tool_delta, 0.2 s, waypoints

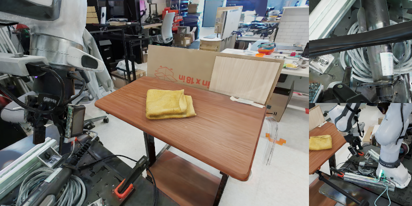R -234 234 220, -20 87 -46, -92 -1 38, 78. Camera 332, -4 54 84, 100 7 0

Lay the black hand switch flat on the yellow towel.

R504496562501501500499
